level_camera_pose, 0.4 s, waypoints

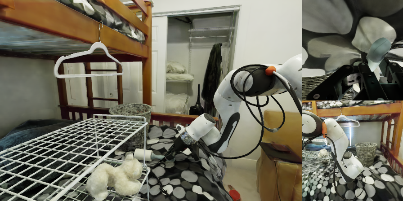R 84 496 751, -61 77 18, -30 -2 -95, 25. Camera 628, 0 21 98, 100 -1 0
R521624438439577518470498405025

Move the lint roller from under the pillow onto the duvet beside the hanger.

R521625438441579519470500405000
